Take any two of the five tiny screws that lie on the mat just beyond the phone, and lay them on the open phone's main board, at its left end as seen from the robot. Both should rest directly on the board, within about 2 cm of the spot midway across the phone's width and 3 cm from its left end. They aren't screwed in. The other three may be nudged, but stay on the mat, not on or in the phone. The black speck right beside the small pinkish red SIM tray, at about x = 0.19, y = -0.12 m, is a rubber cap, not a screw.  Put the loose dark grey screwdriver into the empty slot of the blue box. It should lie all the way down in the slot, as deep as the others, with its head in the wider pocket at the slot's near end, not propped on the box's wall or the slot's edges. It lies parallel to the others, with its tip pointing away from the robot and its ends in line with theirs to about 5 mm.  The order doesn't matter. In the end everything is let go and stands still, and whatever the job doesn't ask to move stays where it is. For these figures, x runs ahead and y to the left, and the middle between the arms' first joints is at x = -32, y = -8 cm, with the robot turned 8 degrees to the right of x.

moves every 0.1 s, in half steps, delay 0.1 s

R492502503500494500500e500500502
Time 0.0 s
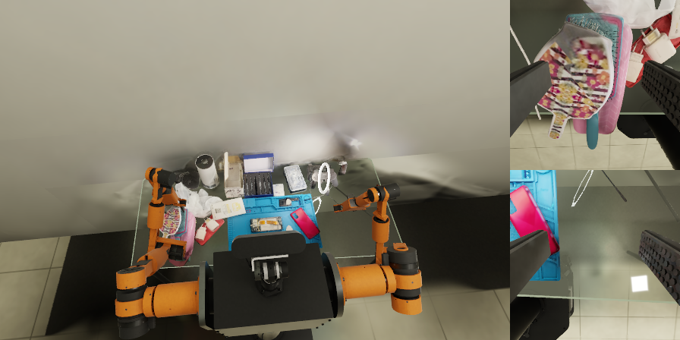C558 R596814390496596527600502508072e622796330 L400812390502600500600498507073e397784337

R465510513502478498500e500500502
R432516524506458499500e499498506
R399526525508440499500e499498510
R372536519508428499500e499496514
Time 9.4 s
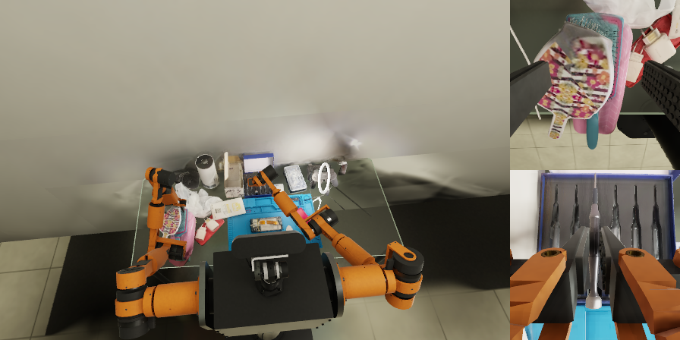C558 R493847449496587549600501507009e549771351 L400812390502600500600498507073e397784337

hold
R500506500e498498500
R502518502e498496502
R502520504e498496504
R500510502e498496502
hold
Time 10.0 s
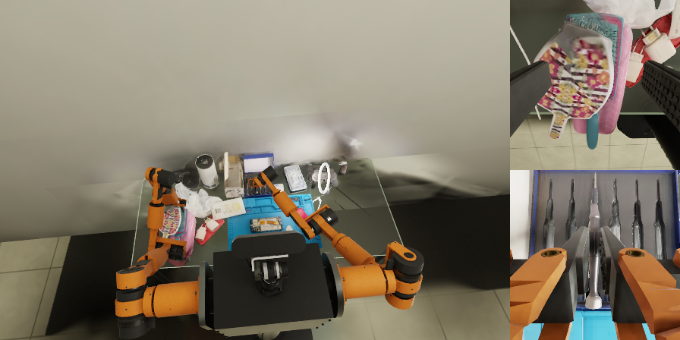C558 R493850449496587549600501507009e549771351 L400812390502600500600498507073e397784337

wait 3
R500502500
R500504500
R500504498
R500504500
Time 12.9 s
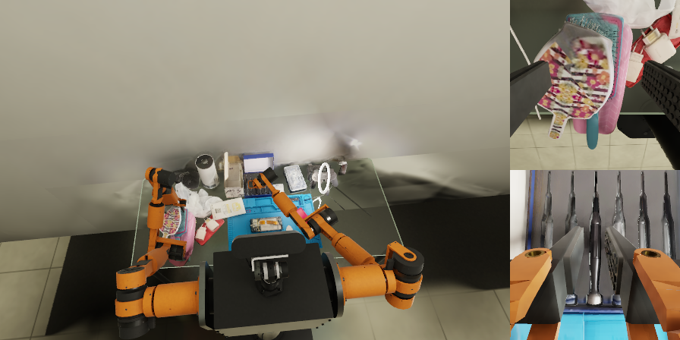C558 R493852449495587549600501507019e548770351 L400812390502600500600498507073e397784337

R500478500500500500493
R500474500500500500493
R500472500500500500494
R500472500
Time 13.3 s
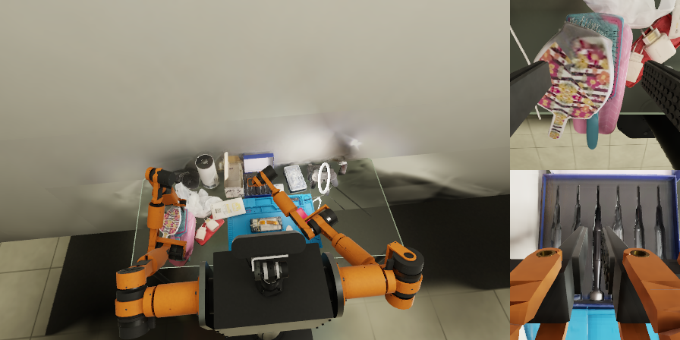C558 R492847449495587549600501507012e548770351 L400812390502600500600498507073e397784337

R500474500
R500486500
hold
Re507500509
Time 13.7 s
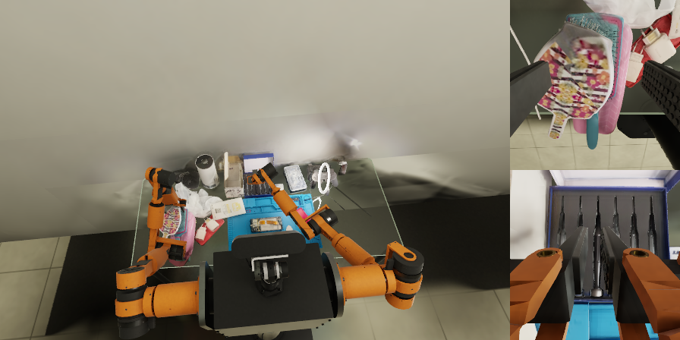C558 R492842449495587549600501507012e549770351 L400812390502600500600498507073e397784337

Re507500507
hold
hold
hold
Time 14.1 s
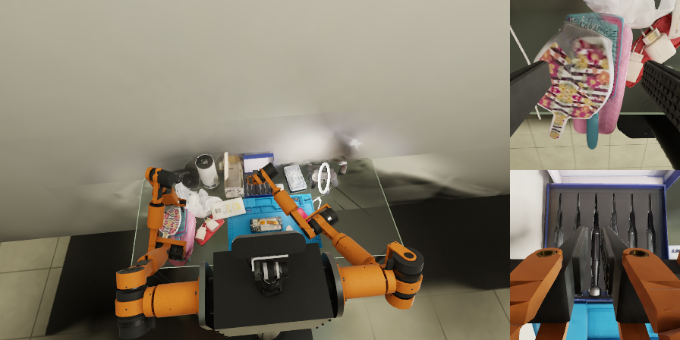C558 R493843449496587549600501507012e549771351 L400812390502600500600498507073e397784337

hold
hold
hold
hold
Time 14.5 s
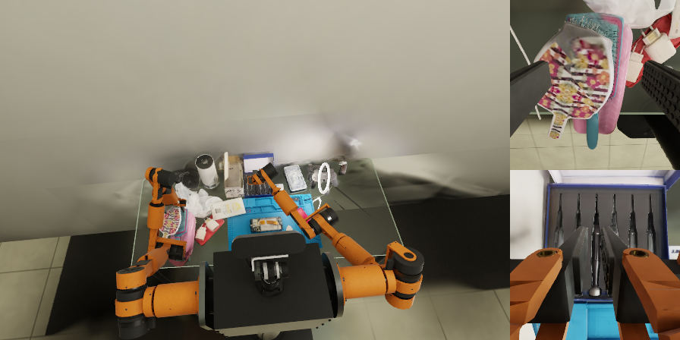C558 R493843449496587549600501508012e549771351 L400812390502600500600498507073e397784337

hold
R501504492498500500500e500500502
R499514470490502501500e506500505
R499526442478502500500e511500511
R501532418470500499500e517500516
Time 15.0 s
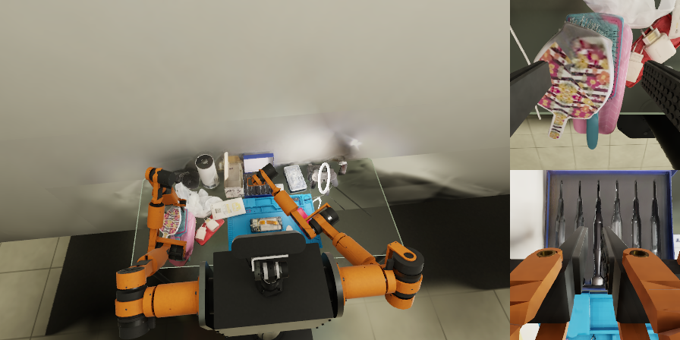C558 R492845444495590544600502507012e550771352 L400812390502600500600498507073e397784337

R507532400464500499500e523502516
R514532389460498496500e524502518
R518526385460496496500e527502516
R523516398466496495500e525504514
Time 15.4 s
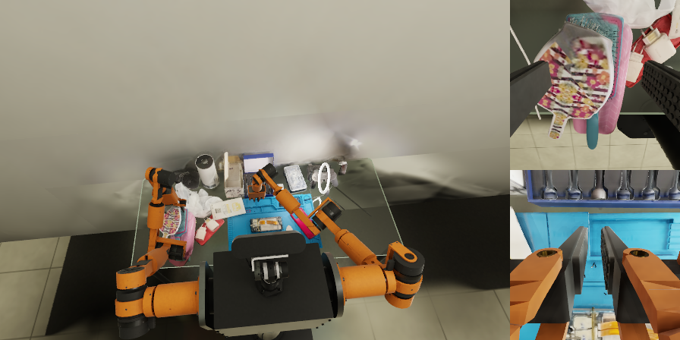C558 R494852421497599517600502507012e555771356 L400812390502600500600498507073e397784337

R521510418472496496500e519502512
R514506451482498496500e511500509
R506502482494500497500e504498504
hold
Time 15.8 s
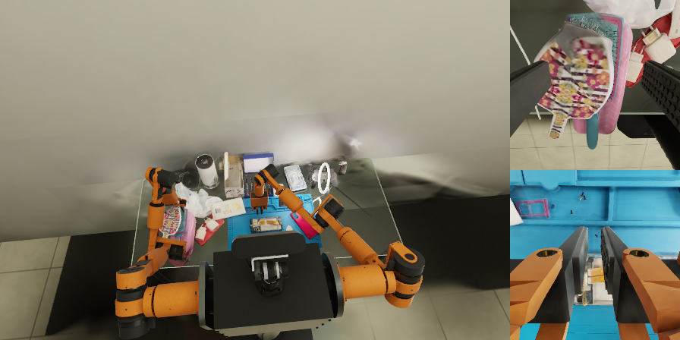C558 R498854407499600500600501509012e558771358 L400812390502600500600498507073e397784337

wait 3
R500504500
R500506498
R500506498
R500506498
R500506498
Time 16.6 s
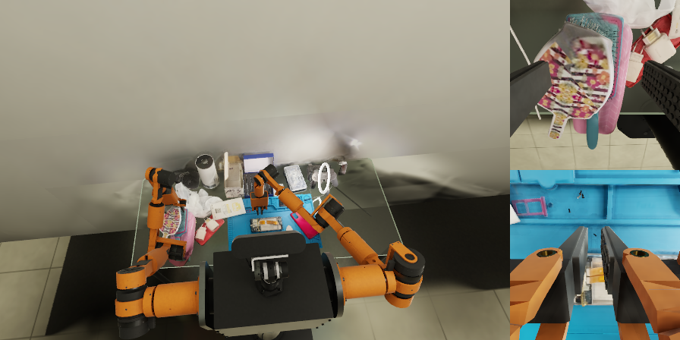C558 R498855407500600500600500509012e558771358 L400812390502600500600498507073e397784337

R500506498
R500504500
R500504500
R500506498
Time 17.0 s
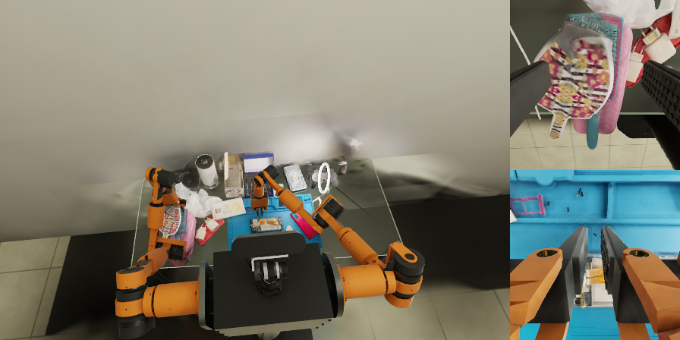C558 R498856406500600500600500509012e558772358 L400812390502600500600498507073e397784337

R500506498
R500504498
R498504500
R500506500
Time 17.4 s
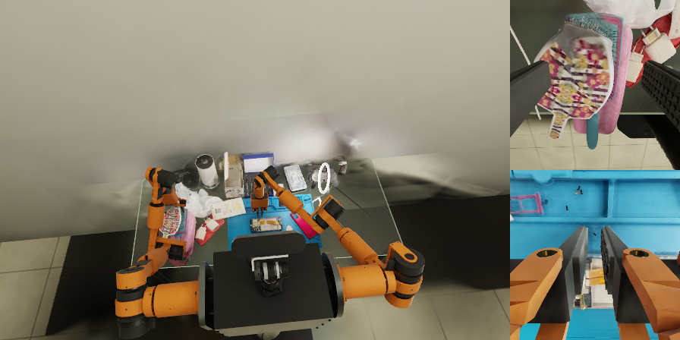C558 R498857406500600500600500508012e558772358 L400812390502600500600498507073e397784337

R500504498
R500504498
R500504500
hold
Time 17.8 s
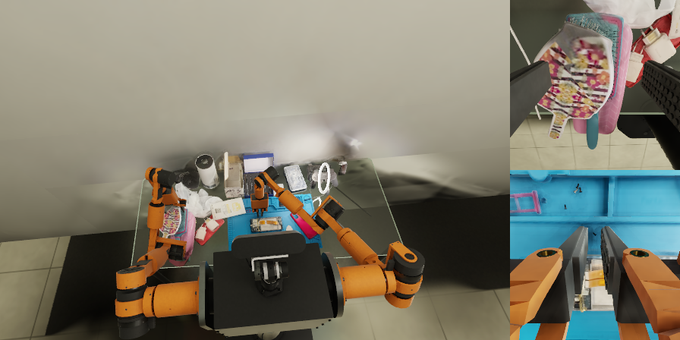C558 R498858406500600500600500508012e558772357 L400812390502600500600498507073e397784337

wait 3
R500502500
R500504498
R500506498
R500506498
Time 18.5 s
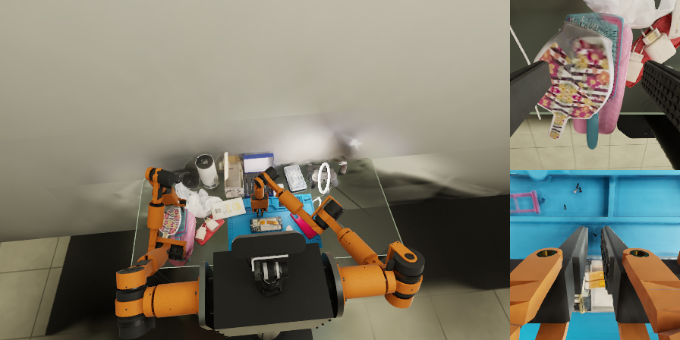C558 R498858406500600500600500508012e558772357 L400812390502600500600498507073e397784337

R500504500
R500504500
R500506498
R500506498
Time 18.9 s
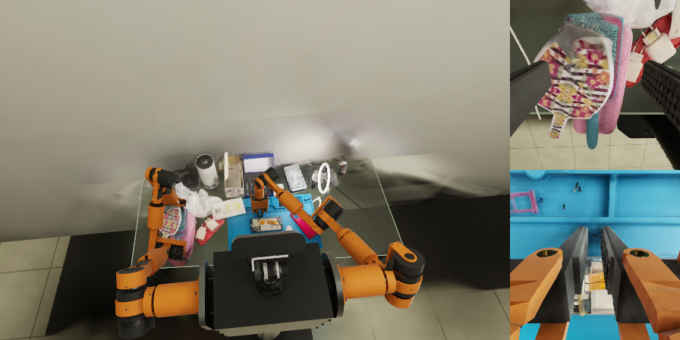C558 R498859406500600500600500508012e558773357 L400812390502600500600498507073e397784337

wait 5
R500502498
R500502498500500500495
R500502500500500500495
R500502500500500500495
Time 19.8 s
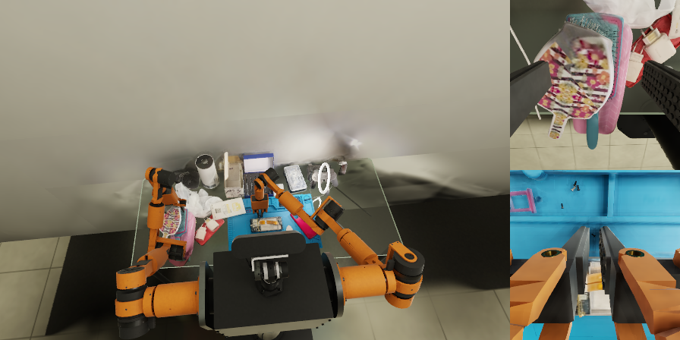C558 R499860406500600500600500509006e558773357 L400812390502600500600498507073e397784337

hold
hold
R503504494
hold
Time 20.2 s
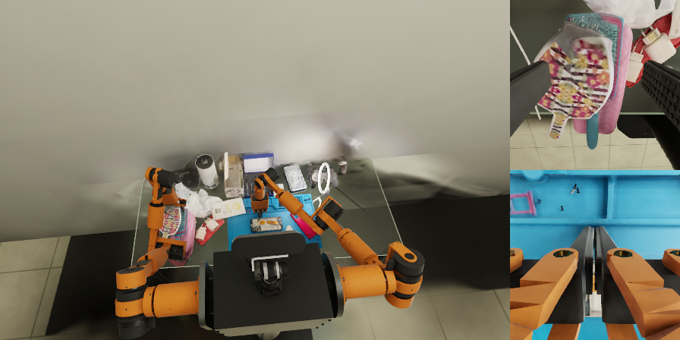C558 R498860406500600500600500509001e558773357 L400812390502600500600498507073e397784337

hold
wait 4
R498494500
R498488502
R500480502
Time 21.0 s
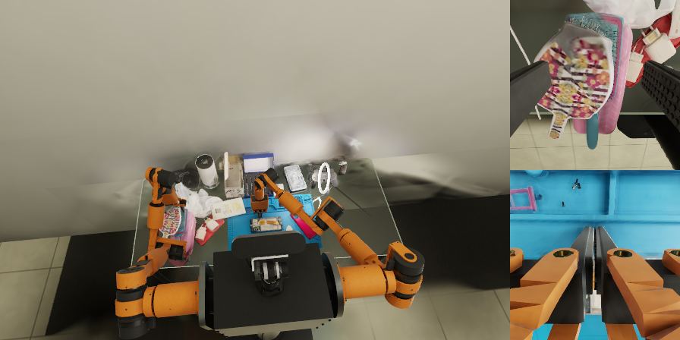C558 R498860405500600500600500509001e558773357 L400812390502600500600498507073e397784337

R500474500
R500484502
R500486502
R500482500
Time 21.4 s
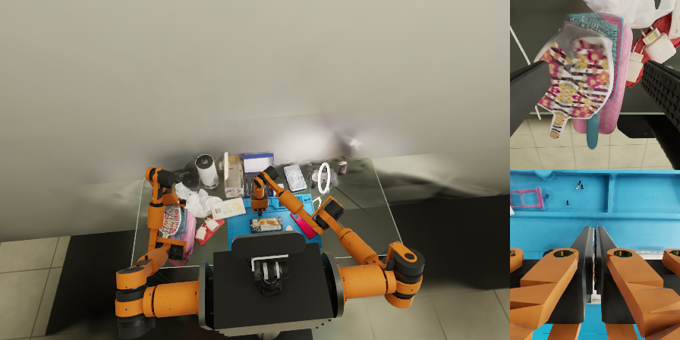C558 R498856405500600500600500509001e559773357 L400812390502600500600498507073e397784337

R500488500
hold
hold
hold
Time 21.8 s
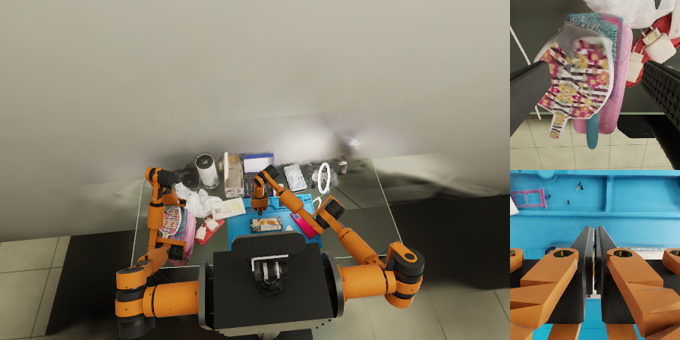C558 R498854405500600500600500509001e559773357 L400812390502600500600498507073e397784337

hold
R484502475e493510487
R458504428500504500500e479526460
R453502420e478528456
R476502458e488514477
R495500493
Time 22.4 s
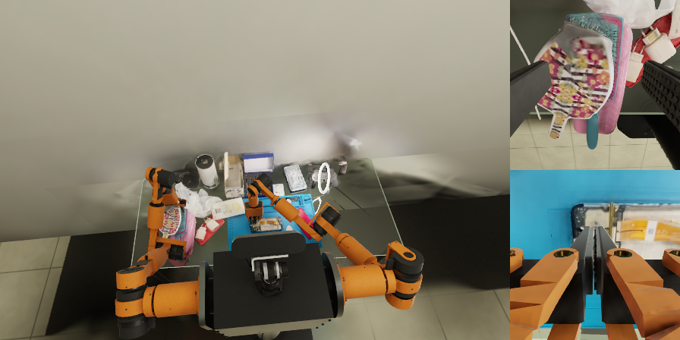C558 R491854393499600499600501507001e556776352 L400812390502600500600498507073e397784337

hold
hold
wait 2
R502506500e502504498
R504516502e502506496
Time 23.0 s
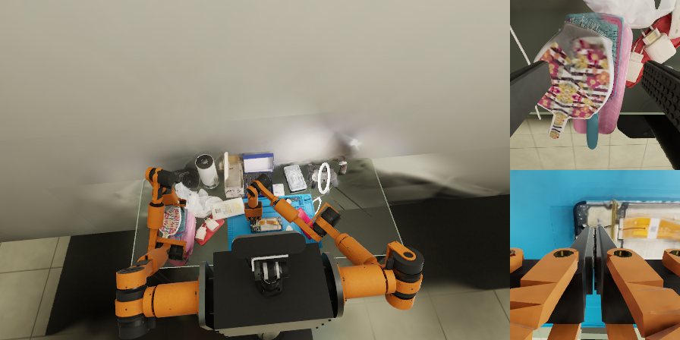C558 R491854393500600500600500507001e556777351 L400812390502600500600498507073e397784337

R504518504e502504496
R502510500e502504498
hold
hold
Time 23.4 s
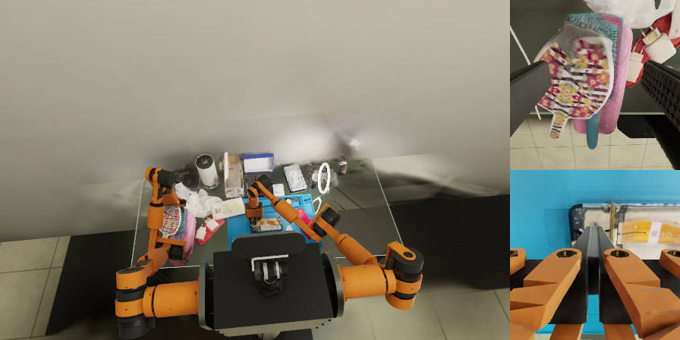C558 R491856393500600500600500507000e556777351 L400812390502600500600498507073e397784337

hold
hold
R500500500500500500509
R500500500500500500509
R500500500500500500508
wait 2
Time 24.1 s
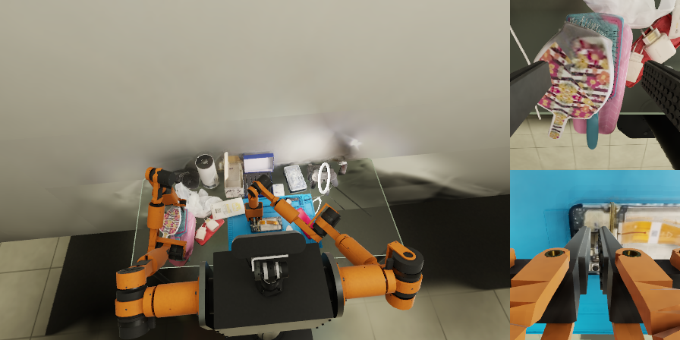C558 R491856393500600500600500507007e556777351 L400812390502600500600498507073e397784337

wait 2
R500494500
R500488500
R500480500
R500476500
R500486500
hold
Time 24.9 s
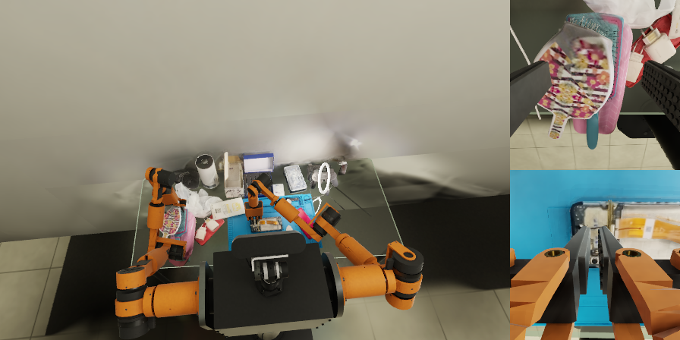C558 R491853393500600500600500508007e556777351 L400812390502600500600498507073e397784337

hold
hold
R497502510500498500500e498494504
R493506536500488502500e489478515
R489510561502476502500e478458526
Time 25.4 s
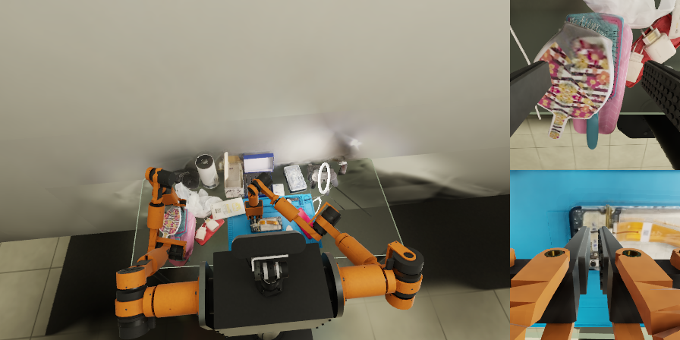C558 R492853395500600500600500510007e555775353 L400812390502600500600498507073e397784337

R489510577504472502500e471444532
R499506582506472501500e471440532
R504504571506478501500e476448524
R504500545504488500500e483466515
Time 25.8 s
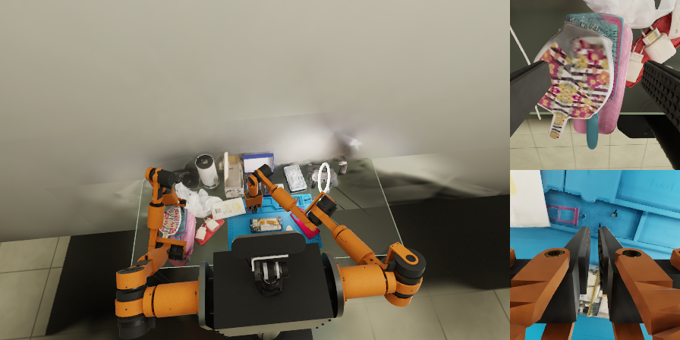C558 R491855409499600502596501528007e550765358 L400812390502600500600498507073e397784337

R502498518e493486505
R500500504
hold
hold
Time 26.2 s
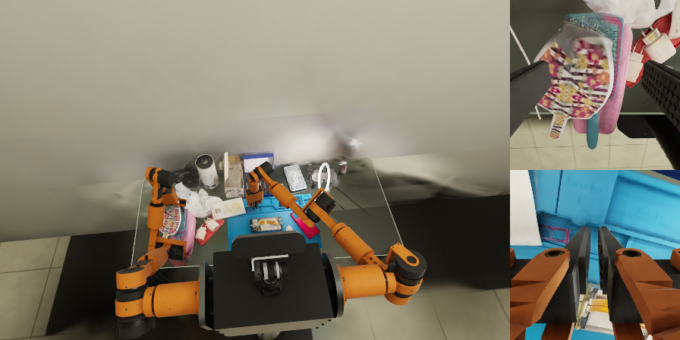C558 R491856415499600504594500534007e549761360 L400812390502600500600498507073e397784337

hold
R498500496
R499498492
R499498492
R499502492
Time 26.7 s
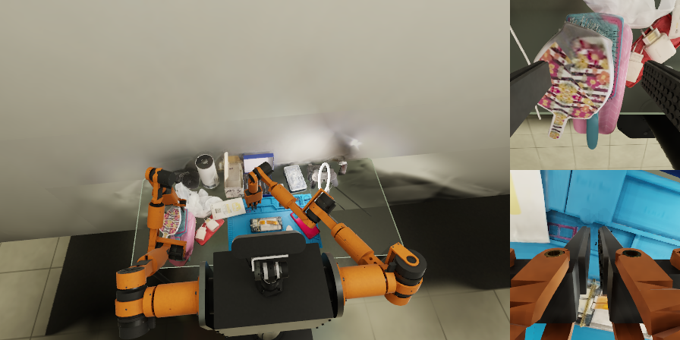C558 R490855414498600504594501534007e549762359 L400812390502600500600498507073e397784337

R501502494
R500500496
R500502498
R500504500
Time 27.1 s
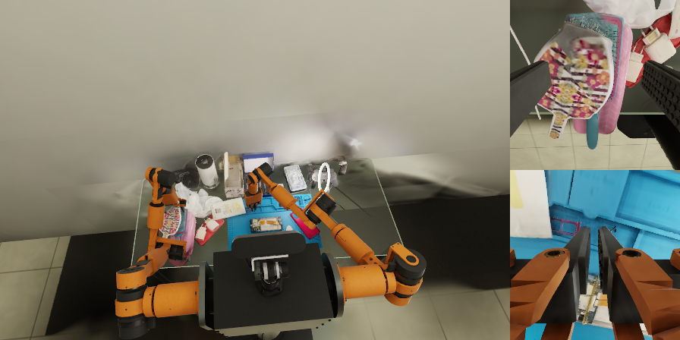C558 R490855413497600503594501534007e549763359 L400812390502600500600498507073e397784337

R500506500
R498506500
R498504502
R498504500
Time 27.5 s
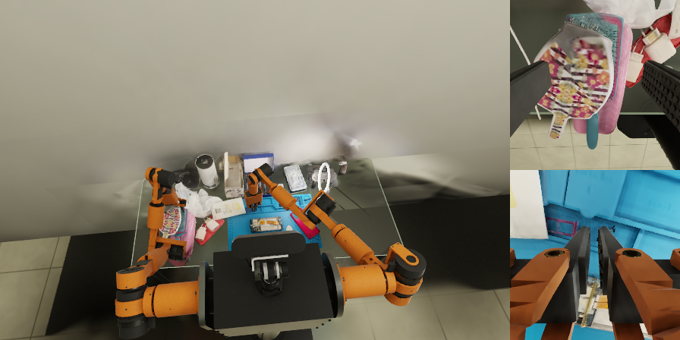C558 R490856413498600503594501533007e549763359 L400812390502600500600498507073e397784337

R500504500
R500504500
R500504500
R498504502
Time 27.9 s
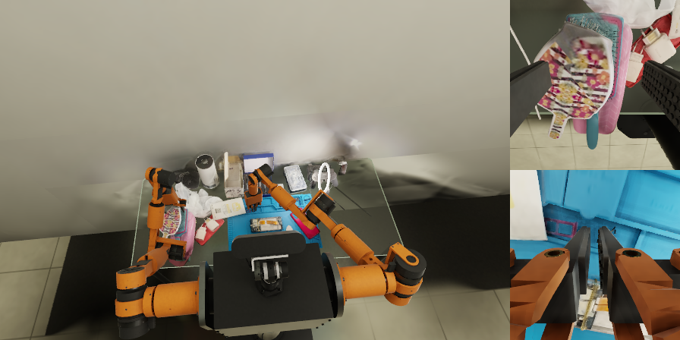C558 R490857413498600503594501533007e548763359 L400812390502600500600498507073e397784337

R498504502
R498504500
hold
hold
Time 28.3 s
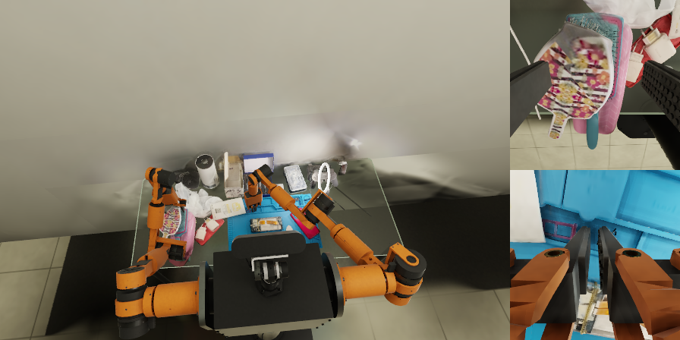C558 R490858413498600503594501533007e548762358 L400812390502600500600498507073e397784337

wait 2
R502500502
R504500504
R504500504
R504500502
R504500502
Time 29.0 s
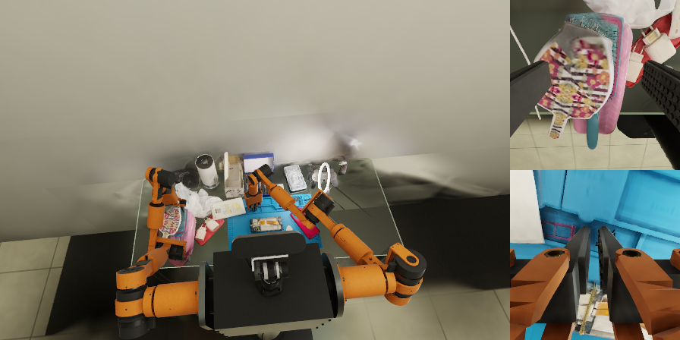C558 R490858413498600503594500534007e547762359 L400812390502600500600498507073e397784337

R502502502
R500504500
R500504498
R498504498
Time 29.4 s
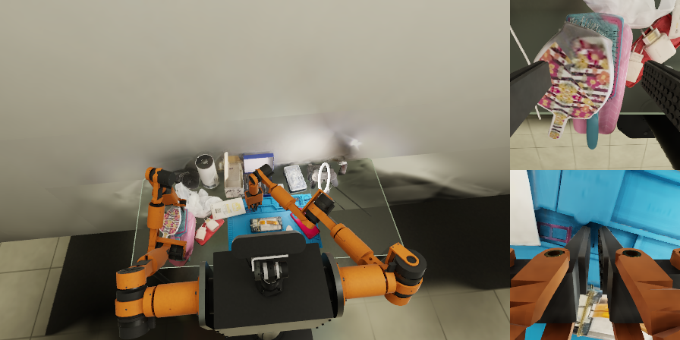C558 R491859414498600503594500534007e548762359 L400812390502600500600498507073e397784337

R498506498
R498504498
R498504500
R500504500
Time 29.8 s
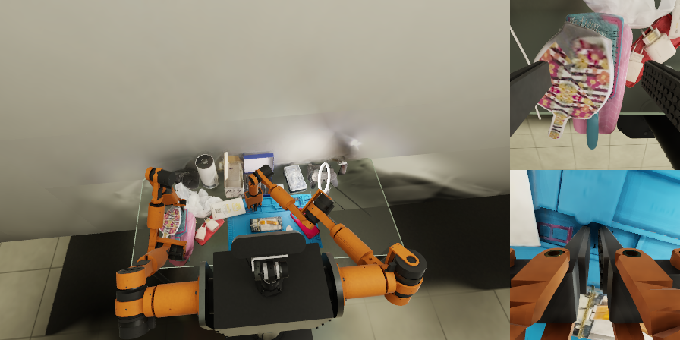C558 R490859414498600503594500534007e547762359 L400812390502600500600498507073e397784337

hold
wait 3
R500502498
R498502496
R500502496
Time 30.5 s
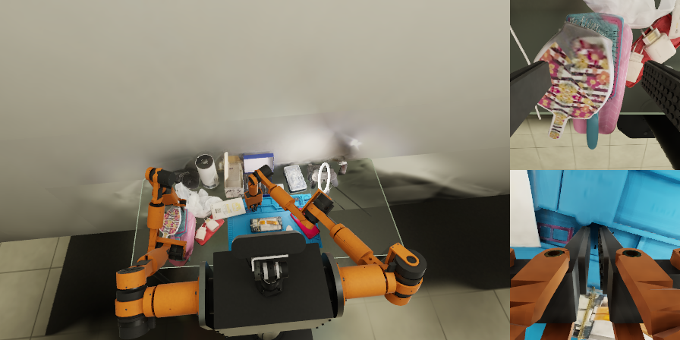C558 R490859414498600504594500534007e547762358 L400812390502600500600498507073e397784337

R502502496
R501502494
R500502496500500500495
R500502498500500500495
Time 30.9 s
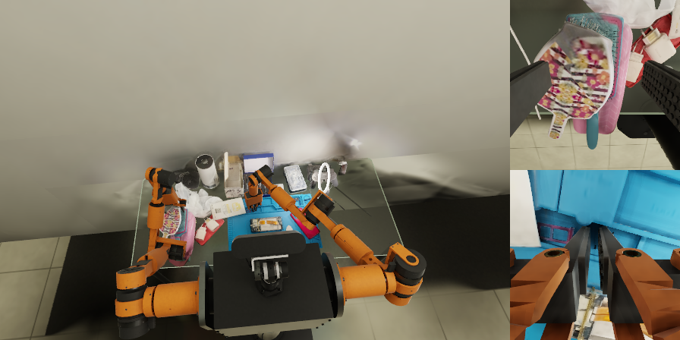C558 R490859414498600505594500534005e548763358 L400812390502600500600498507073e397784337

hold
hold
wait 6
R500494504
R499486508
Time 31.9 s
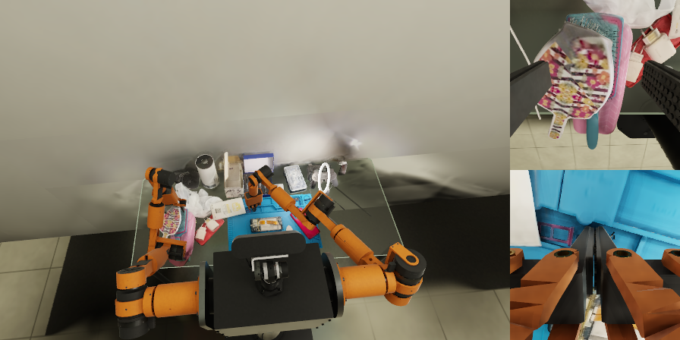C558 R490859414498600504594500534001e548763358 L400812390502600500600498507073e397784337

R500478504
R500472502
R502482500
R502482500
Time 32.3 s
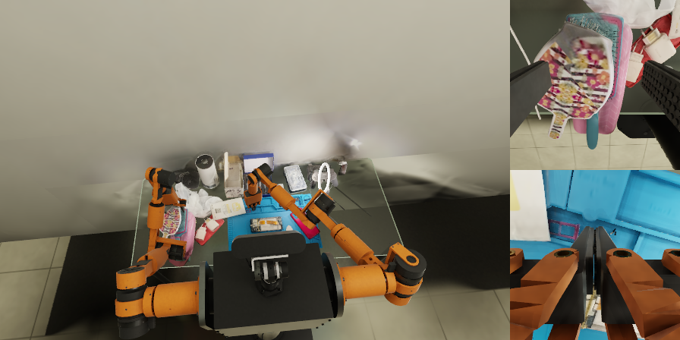C558 R490855413498600504594501534001e548762359 L400812390502600500600498507073e397784337

R500476502
R500486500
hold
hold
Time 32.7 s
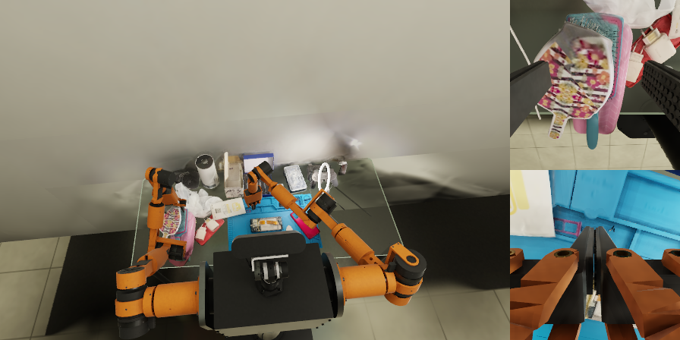C558 R489852413498600504594501534001e550763359 L400812390502600500600498507073e397784337

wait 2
R501502492498502500500e502504498
R500504472498512500500e509522491
R503506446496522500500e522544480
R506508428496526500500e527554472
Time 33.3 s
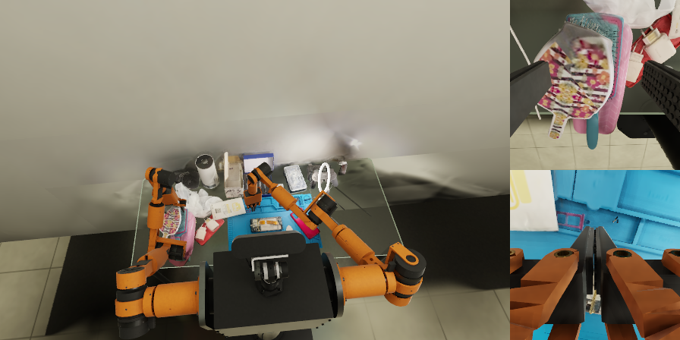C558 R489852409498600502596501527001e551766358 L400812390502600500600498507073e397784337

R513508423496528500500e529556466
R514506435496524498500e525546470
R512504459496514498500e514526481
R506502482e507512493
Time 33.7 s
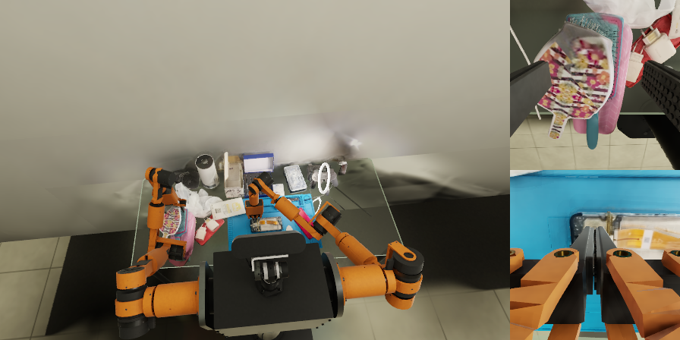C558 R492854395499600500600501509001e556776352 L400812390502600500600498507073e397784337

R500502496
hold
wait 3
R500506500e502504496
R500516498e501506494
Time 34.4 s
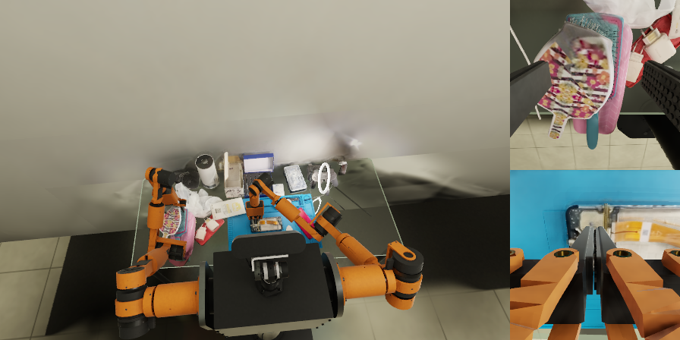C558 R492854394500600499600501507001e557777352 L400812390502600500600498507073e397784337

R498518498e499506494
R498510500e500504496
hold
hold
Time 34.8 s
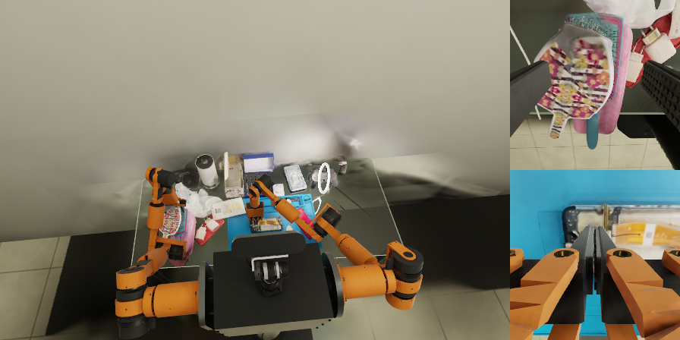C558 R493857394500600499600500507001e557777351 L400812390502600500600498507073e397784337

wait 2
R500500500500500500508
R500498500502500500508
R500500500500500500507
hold
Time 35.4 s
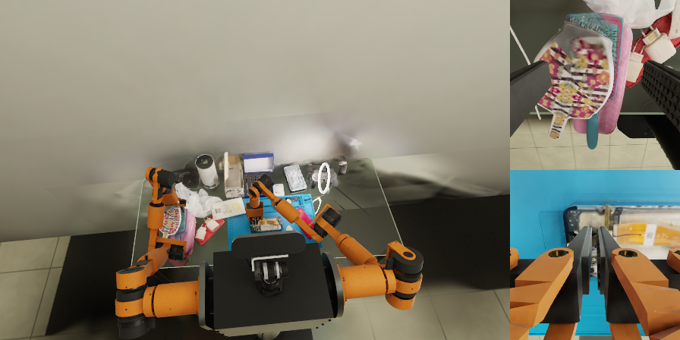C558 R492857394500600499600500507005e557777351 L400812390502600500600498507073e397784337

hold
hold
hold
R500494500
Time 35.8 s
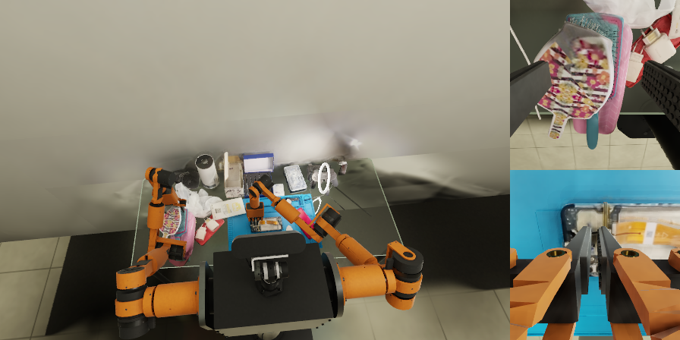C558 R493857393500600499600500507005e556777351 L400812390502600500600498507073e397784337

R500490500
R500490500
R500490500
R500494500
